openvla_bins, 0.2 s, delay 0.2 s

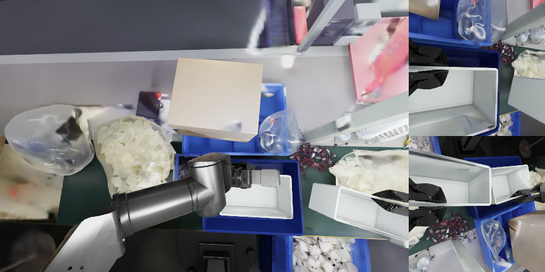R 532 191 540, -45 1 89, 29 -94 16, 5. L 200 151 685, 57 17 80, -4 98 -17, 5. Camera 920, -7 -18 -98

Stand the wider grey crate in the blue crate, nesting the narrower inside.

128 128 128 128 128 128 0 128 130 142 128 127 128 0
